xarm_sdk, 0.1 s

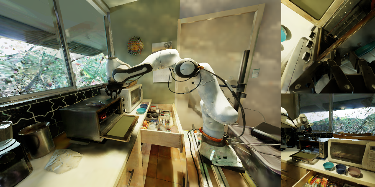R 754 21 277, 30 -30 -91, 70 72 0, 40. Camera 239 658 480, 36 -91 -23, -93 -36 -5
arm.set_servo_cartesian([754.1, 20.5, 277.2, -179.9, 25.1, 135.8])
arm.set_gripper_position(383)

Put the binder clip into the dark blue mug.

arm.set_servo_cartesian([756.7, 20.2, 273.9, -179.9, 25.3, 135.6])
arm.set_gripper_position(381)
